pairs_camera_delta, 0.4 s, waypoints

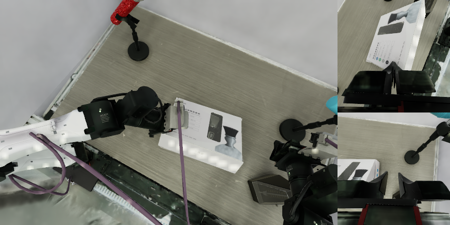R 360 104 571, 27 -65 71, 95 30 -9, 36. L 18 48 594, 81 21 54, -5 96 -28, 0. Camera 770, -1 -26 -97

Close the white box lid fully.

R: position x=+0 y=+2 z=+1 rotation rx=-0.3 ry=-0.1 rz=+0.4 grip=+1 | L: position x=+0 y=+34 z=+38 rotation rx=+1.1 ry=-0.1 rz=-2.6
